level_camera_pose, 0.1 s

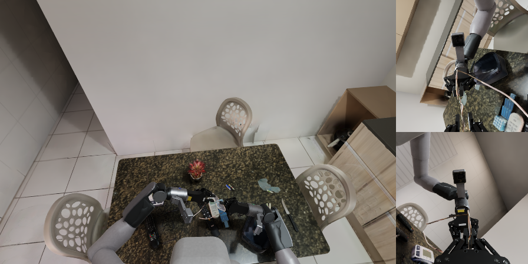R 104 917 391, -92 -40 3, 35 -75 56, 5. L 65 935 428, 92 39 8, -31 83 -46, 17. Camera 1224, 0 73 68, 100 0 0
R526729348408460503535425556005 L516734357592539508469583454017

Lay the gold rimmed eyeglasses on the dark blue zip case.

R526730348408460503535425556000 L515733357592539508469583454018
